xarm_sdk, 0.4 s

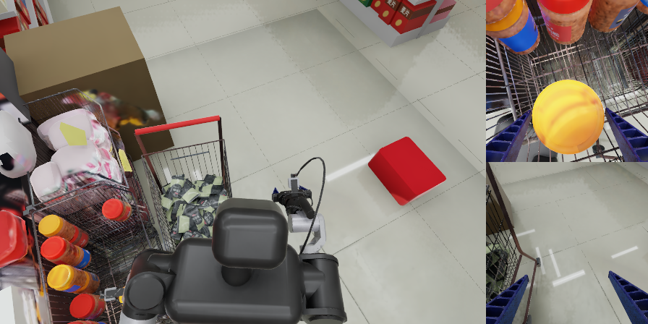R 442 -210 237, 80 14 -58, 18 -98 0, 103. L -17 428 117, -12 49 -87, 97 24 0, 97. Camera -95 -5 1421, 49 0 -87, 4 -100 2
right.set_servo_cartesian([442.2, -210.0, 237.1, -179.9, -54.7, 10.0])
right.set_gripper_position(850)
left.set_servo_cartesian([-17.5, 427.8, 117.3, -179.9, -30.1, 103.9])
left.set_gripper_position(799)

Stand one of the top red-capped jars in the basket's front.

left.set_servo_cartesian([-12.3, 420.9, 168.0, -180.3, -31.0, 109.4])
left.set_gripper_position(850)
